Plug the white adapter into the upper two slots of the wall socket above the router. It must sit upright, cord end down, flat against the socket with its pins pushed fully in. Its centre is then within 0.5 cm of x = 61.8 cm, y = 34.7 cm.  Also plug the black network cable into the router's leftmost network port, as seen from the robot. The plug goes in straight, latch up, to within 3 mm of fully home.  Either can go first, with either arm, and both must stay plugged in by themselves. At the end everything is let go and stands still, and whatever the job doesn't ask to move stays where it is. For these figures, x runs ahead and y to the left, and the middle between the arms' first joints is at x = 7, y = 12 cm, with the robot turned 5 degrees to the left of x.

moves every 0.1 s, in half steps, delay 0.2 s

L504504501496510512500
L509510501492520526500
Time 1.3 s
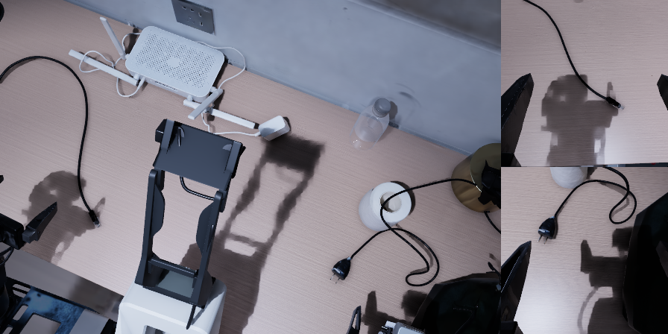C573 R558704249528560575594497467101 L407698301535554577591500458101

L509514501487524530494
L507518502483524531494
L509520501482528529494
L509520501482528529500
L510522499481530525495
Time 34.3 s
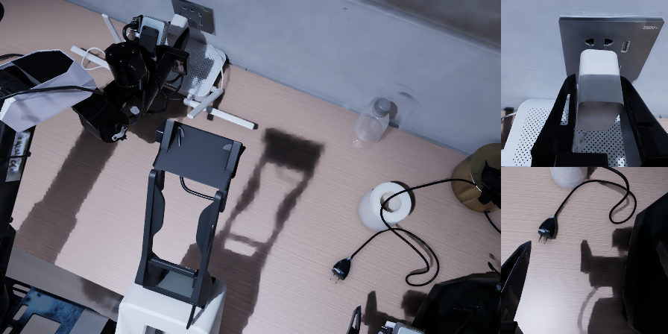C573 R558704249528560575594497467101 L466708387533524591594501466029

hold
hold
L506504504
L509506510
L508506512
L507506515
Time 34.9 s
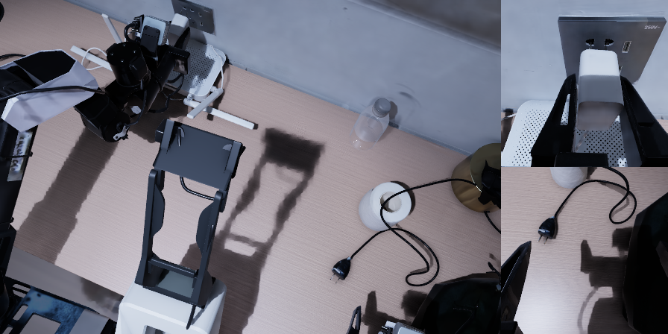C573 R558704249528560575594497467101 L467708388533523592594501466029

L506502517
L507502515
L505502509
L504502507
L505502509
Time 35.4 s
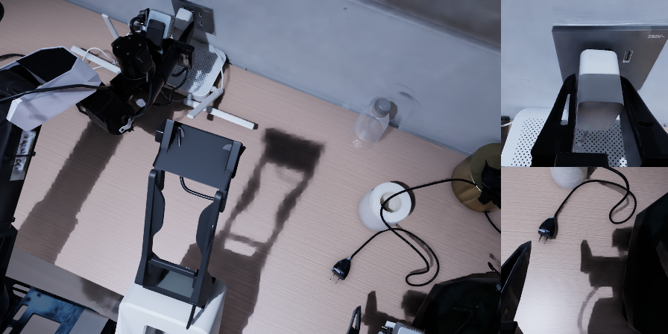C573 R558704249528560575594497467101 L468709391533523591594502466029

L504500513
L505498515
L500500500
L500500500
hold
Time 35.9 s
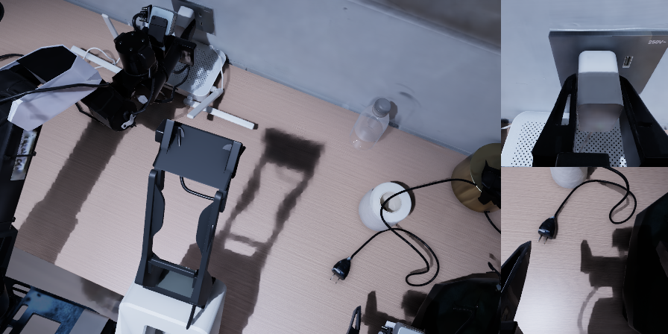C573 R558704249528560575594497467101 L469709393533524591594502466028

hold
hold
L499502498498500501515
L499502498498500501515
L500500500498500501511
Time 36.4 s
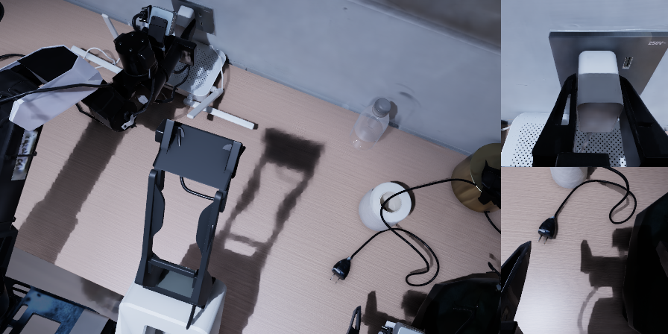C573 R558704249528560575594497467101 L469709393533523591594502465031

hold
hold
hold
hold
L489488474495500504514
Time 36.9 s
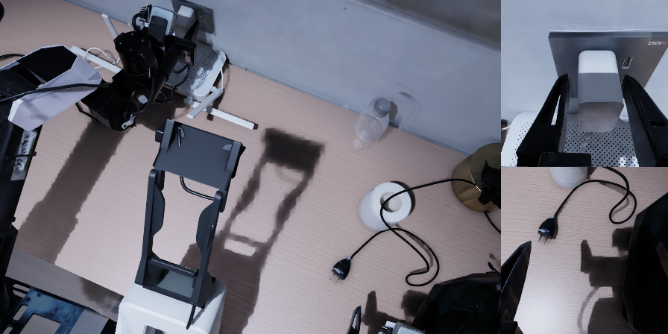C573 R558704249528560575594497467101 L469709392533524591594502465041

L480478454489500506514
L479466450491500503507
L490466470
L492474475496500499515
L491482473494500502515
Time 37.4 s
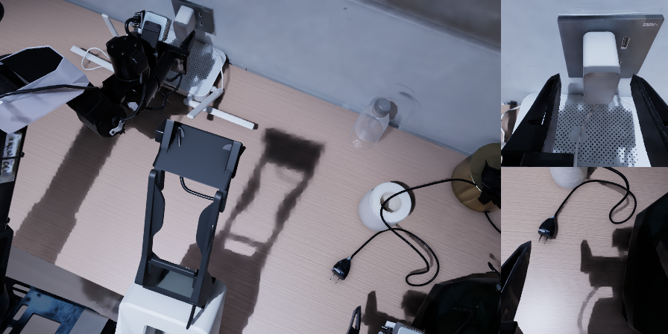C573 R558704249528560575594497467101 L465706385532530590594503466055

L489482474494502502508
L492482477
L492486482496500501500
L495488485
L496488487
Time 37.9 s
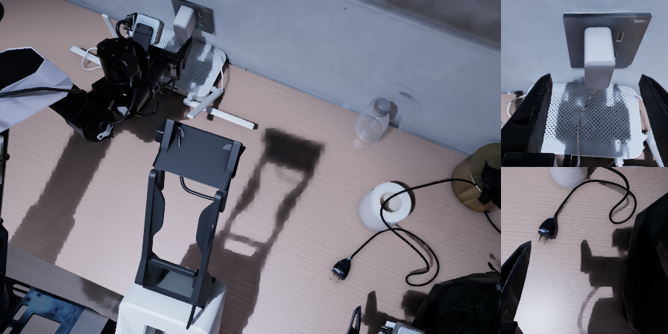C573 R558704249528560575594497467101 L463703380532535588594503465069

L495490485498500501500
L495494485496500501500
L498494488
L500496494
hold
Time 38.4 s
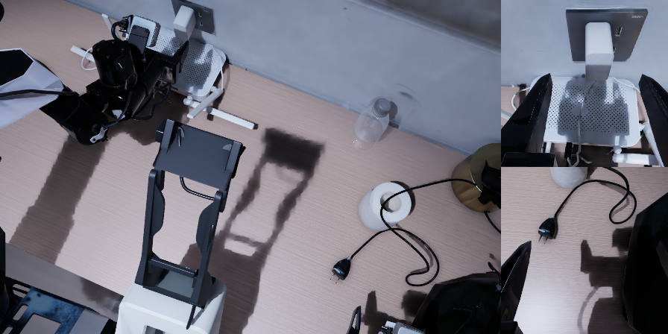C573 R558704249528560575594497467101 L462701377531537588594502465069

hold
hold
hold
hold
hold
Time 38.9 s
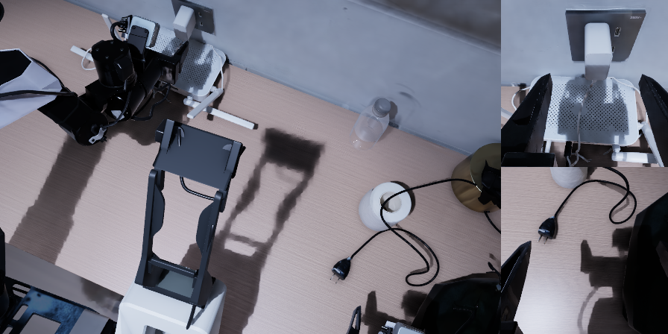C573 R558704249528560575594497467101 L462701377531537588594502465069

hold
hold
hold
hold
hold
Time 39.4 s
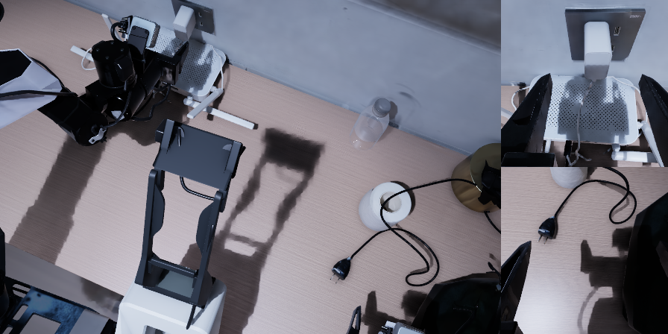C573 R558704249528560575594497467101 L462701377531537587594502465069

hold
hold
hold
hold
hold
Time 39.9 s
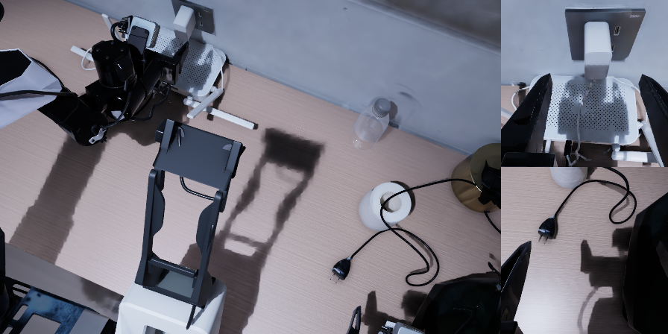C573 R558704249528560575594497467101 L462701377531537587594502465069

done
